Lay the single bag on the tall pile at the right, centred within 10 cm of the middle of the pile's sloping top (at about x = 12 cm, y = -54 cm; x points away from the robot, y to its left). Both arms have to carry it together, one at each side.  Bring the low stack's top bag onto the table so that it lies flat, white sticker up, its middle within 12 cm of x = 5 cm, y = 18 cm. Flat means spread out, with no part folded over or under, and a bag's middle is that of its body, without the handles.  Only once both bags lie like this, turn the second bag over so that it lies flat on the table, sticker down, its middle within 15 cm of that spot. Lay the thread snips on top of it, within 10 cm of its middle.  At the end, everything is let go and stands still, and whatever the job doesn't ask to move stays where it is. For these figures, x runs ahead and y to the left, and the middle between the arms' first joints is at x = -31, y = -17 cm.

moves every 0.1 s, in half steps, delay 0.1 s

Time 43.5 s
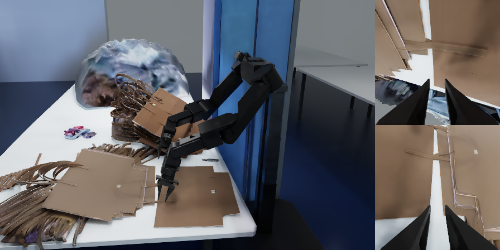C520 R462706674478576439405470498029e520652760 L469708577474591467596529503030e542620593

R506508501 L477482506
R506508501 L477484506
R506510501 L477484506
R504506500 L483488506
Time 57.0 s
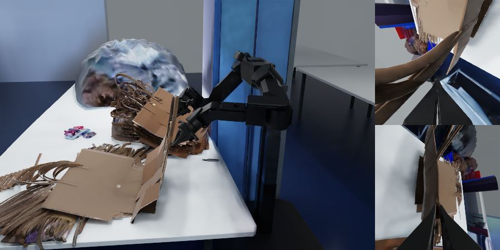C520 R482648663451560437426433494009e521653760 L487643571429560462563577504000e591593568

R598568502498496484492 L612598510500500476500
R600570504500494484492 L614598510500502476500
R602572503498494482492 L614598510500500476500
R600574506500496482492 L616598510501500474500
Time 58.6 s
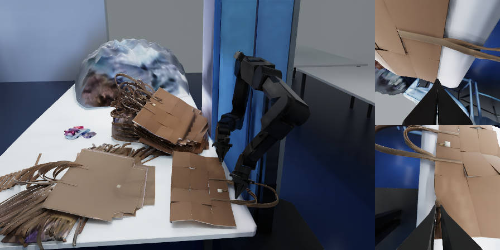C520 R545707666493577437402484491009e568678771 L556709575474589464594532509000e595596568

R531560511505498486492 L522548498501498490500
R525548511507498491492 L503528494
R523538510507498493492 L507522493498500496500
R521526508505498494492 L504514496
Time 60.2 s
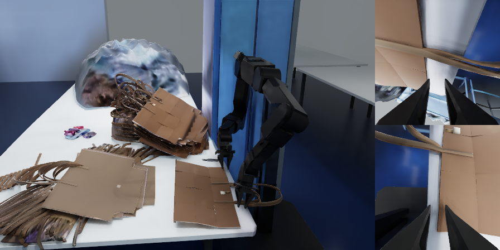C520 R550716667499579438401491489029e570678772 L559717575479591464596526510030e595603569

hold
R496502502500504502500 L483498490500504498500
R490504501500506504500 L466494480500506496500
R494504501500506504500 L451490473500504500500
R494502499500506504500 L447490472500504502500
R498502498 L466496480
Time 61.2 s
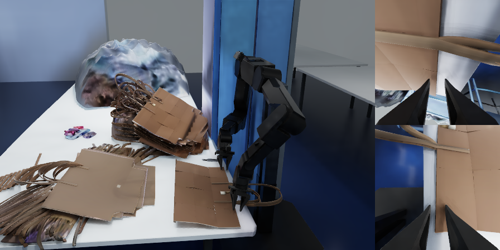C520 R549718668494579439401488494029e571678772 L553718571481592466597522505030e593604569

R501504494 L492504499
R501502494 L494500497
R500502496 L494498499
R500500496 L494498499
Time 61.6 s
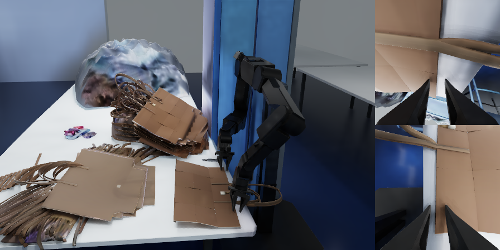C520 R549718668494579439401488494029e571678772 L553718570481592466597522505030e593605569

R500500496 L494498499
R500500496 L494498499
R500500496 L494498499
R500500496 L494498499
L494498499
R500500498500500500471 L494496499500500500471
R500498498500500500471 L494494499500500500471
R502498498500500498485 L494494499500500502484
R500498498500500498492 L494496499500498502492
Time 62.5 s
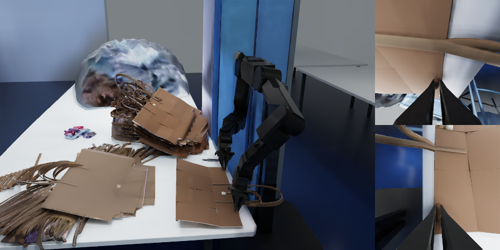C520 R548718668493579438401488495009e571678772 L553718570481592466598522505009e593605569

R500500500502500500492 L496496500500500500492
R500500500502500500492 L496496500502500500492
L494496499
L494494497
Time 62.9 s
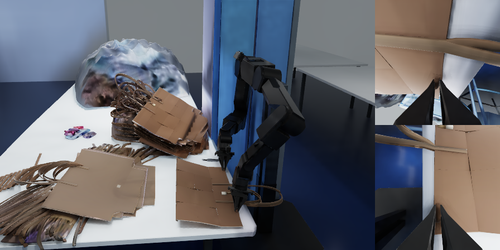C520 R548718668493579439401488495009e571678772 L553718571481592466598521505009e593605569

L494496497
L496496498
L496498500
L496498500
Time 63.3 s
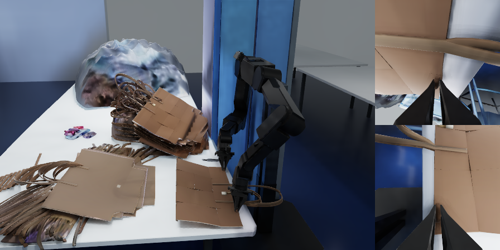C520 R548718668493579439401488495009e571678772 L553718571482592466598521504009e593605569

L496498500
L496498500
L496498500
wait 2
R496490500500500502492 L496488500500500504493
R494480499499500506492 L492478499499500508493
R486454497497500512492 L490456499499500514493
R485432490494500515492 L490438497498500518493
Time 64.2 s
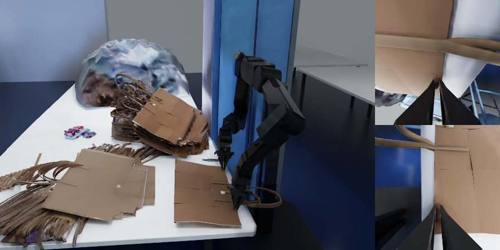C520 R547716668491580441401485495009e571678772 L550715571476591467596527504009e594601569

R477406486492498521492 L491420493498500522493
R472394483492498523492 L488414495498500524492
R458388482491498525492 L479410492498500520492
R444388482491498527492 L465412492498500520492
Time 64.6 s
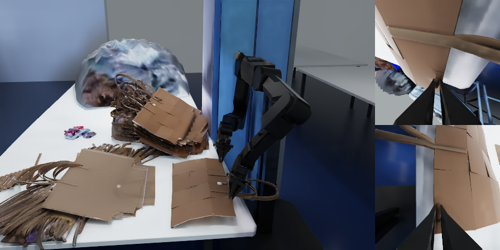C520 R542702668481579442404473495009e567678771 L544698571460586467590543504009e597590568

R422382476489498527492 L445410486496498520492
R408380476489498525492 L433408485496498518492
R394380477489500525492 L415404485498498520492
R394384479491500525492 L415408485498498518492
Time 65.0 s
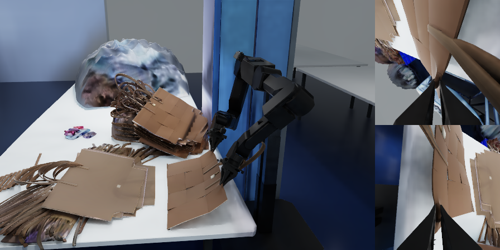C520 R523681665469573440410456493009e552673766 L528678569448578465582557504009e599581568

R395390481491498525492 L413408485496498520492
R397392481491498525492 L411408485498496520492
R395402481494498523492 L407420486498496518493
R392416479496500520492 L402428480498496520493
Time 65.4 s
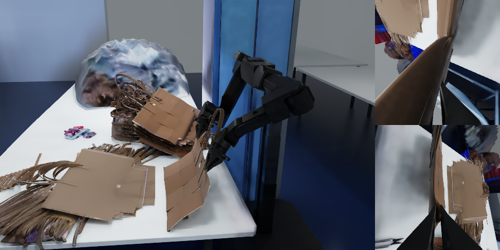C520 R503662662458565437419441493009e535664762 L510659566439570463574567504009e600583568

R385436482496500518492 L397450483500496518493
R383446482496500516492 L395458483500496516493
R381456484498500516492 L389466486500496516493
R377458485498500516492 L391472485501496514493
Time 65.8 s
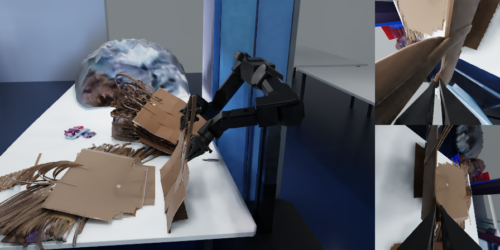C520 R480652659452558434427432493009e521652760 L488649563432562461566575504009e592595568

R377462485498502516492 L391474485503496514493e426580514
R377466485498502516492 L391474485503496514493e420570520
R385464486501500514492e443420488 L393472487503494514493
R389458486501500514492e445416484 L399468483501496512493
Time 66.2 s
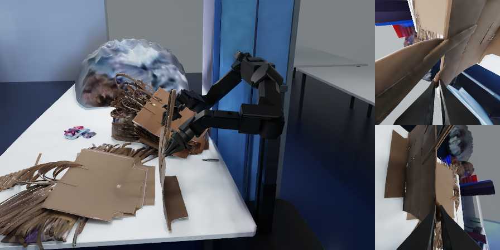C520 R459646658447552433433426494009e511641759 L469643561427555460559581504009e580606571

R409454486501500514492 L419468486501496510493
R427462488501502510492 L437472487501496506493
R451458489501500510492 L457470489499498506493
R469456491501500510492 L471466491499498506493
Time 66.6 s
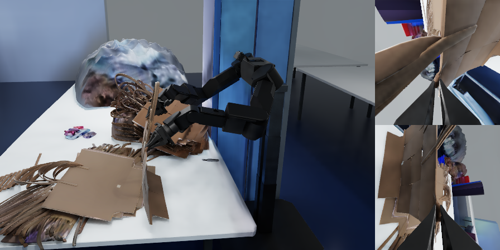C520 R444637656443548433439421495009e504629756 L455635559423550460552585505009e568608574

R481454494501500510492 L482464496
R487454493499500508492 L488462495498498504493
R492456495499500506492 L492464497
R496456498 L496464500498500504493
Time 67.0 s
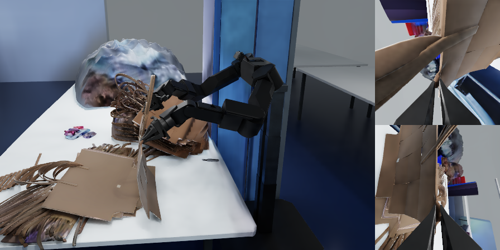C520 R441629655441545433444418494009e502623755 L452628559422548460550586505009e566606575

R498454498499500506492e489470505 L498460500
R498450498497500508492e487468505 L500456500499500506493
R503450494499498508492 L498460502
R502456498499498508492 L500464504
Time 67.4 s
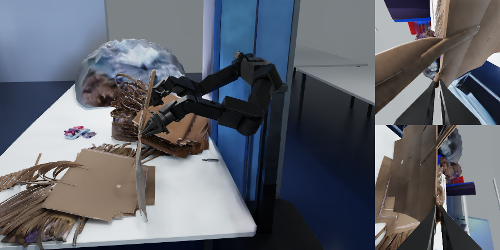C520 R441623655440545434444417495009e500619754 L452621558421546459548588505009e565604575

R502464498497498506492 L500474504
R502468498497498506492 L500478504498500504493
R502476498 L502488504
R502480500 L500492504
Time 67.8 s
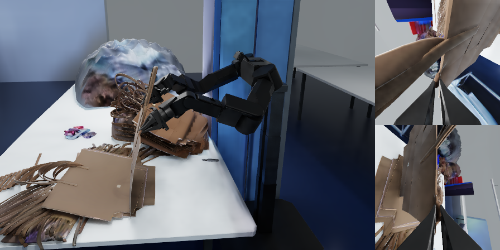C520 R441621655439544434445416494009e500618754 L451618559421545458547588505009e565603575

R502480500 L500494504
R502480500 L502494504
R502480500 L502494504
R502480500 L502494504
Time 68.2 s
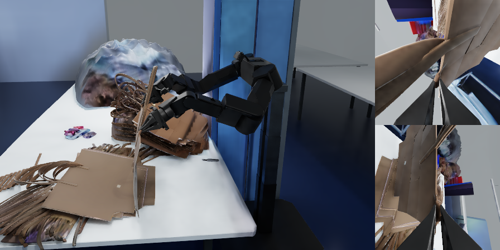C520 R441620655439544434446416494009e500617755 L451618559421545458547588505009e565603575

R502484500 L500496504
R502488498
R502490496
R502492498
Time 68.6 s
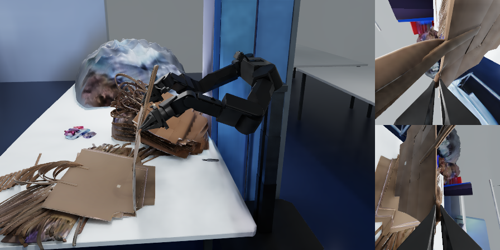C520 R441619655439543434447416494009e500617755 L451617559420544458547588504009e565603574

R502494498
R502496498
L500504500
L500504500
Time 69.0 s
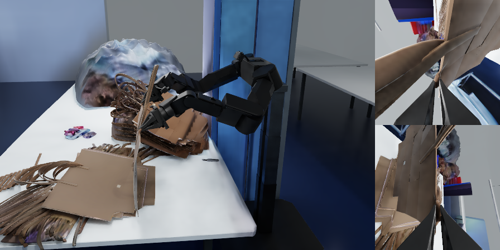C520 R441619655439543433447415494009e500617755 L452617559420544458546588504009e565603574

L502504500
L500504500
L500504502
hold
R506506499 L506510501
R512510499500500498492 L512516503502502496493
R528526501501500494492 L528534503503502492493
R540542500501498490492 L538548504501500490493
R562562500501498486492 L558566504501500486493
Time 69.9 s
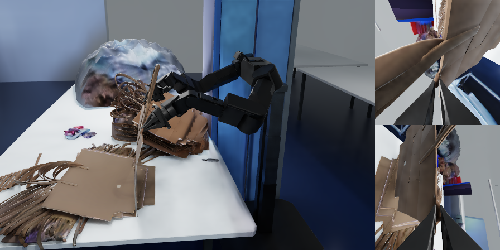C520 R445620655440544434446416493009e501620756 L456619559421546459548587505009e570603573

R574562504500498484492 L569568509501502486493
R590558505499498486492 L588562509499502486493
R598562508500498484492 L595564514500502484493
R608570507500496482492 L603572513500502482493
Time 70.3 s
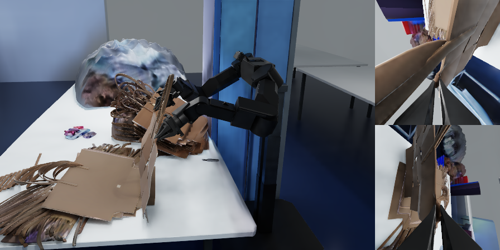C520 R462631656444551435437422492009e506632758 L471631560426553459556583507009e582601570

R605566511500498482492 L605568513500502484493
R607564511500500482492 L609568513498504482493
R610570509500500482492e553570516 L611574516498504478493
R612580508500498478492e556568518 L611582514500502476493
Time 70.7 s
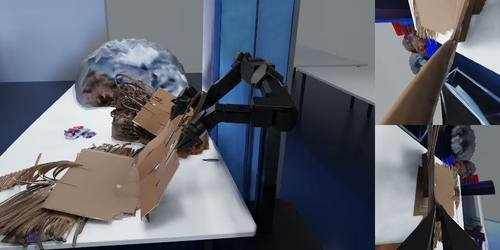C520 R481643659450558435428431493009e516646760 L491642562430560461563577507009e596592568

R614586510502496478492 L611590512500502476493
R612592510500498476492 L613604512499502472493
R612598510502496476492 L616608510501500470493
R606600509502496476492 L609610511503500472493
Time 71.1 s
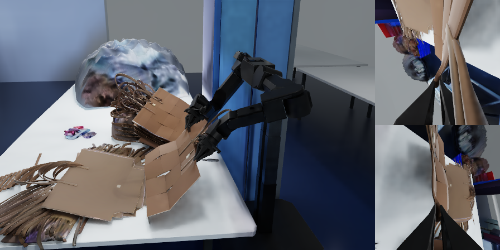C520 R502659661460565435419443492009e528659763 L510657564438569461572569508009e601581568

R602600507502498476492 L610612509501500472493
R604604509504498476492 L607612511501500474493
R606604507504498476492 L608610509501502474493
R602602509502498476492 L608608509503502472493
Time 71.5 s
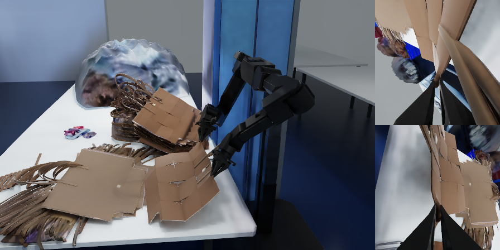C520 R520678663471571437411455491009e542668766 L529677566449577462581558509009e600580568

R600600508503498474492 L602606509503500472493
R592600508505498474492 L594602504501500474493
R586600507507498475492 L590606507503500474493
R578596508507498473492 L584600509505498474493
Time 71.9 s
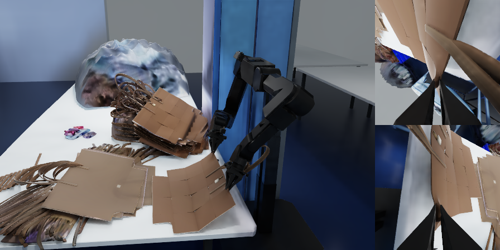C520 R535694664482575436405469491009e554674770 L544693568460584463589545508009e598585568

R574592508507500473492 L576592508503498474493
R563588509506500477492 L564584507502500478493
R562584506506498477492 L558580506502500480493
R550572505506498481492 L548568503502498482493
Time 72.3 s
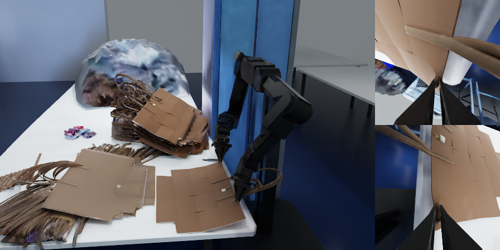C520 R544707665492577437402482491009e561676771 L554707568472589464594533509009e597594568

R542564504506498485492 L538558502501498486493e510548505
R536548504505498488492 L530544503501500490493e512538503
R532538505505498490492 L526534505503498494493
R524528504505500492492 L518522502
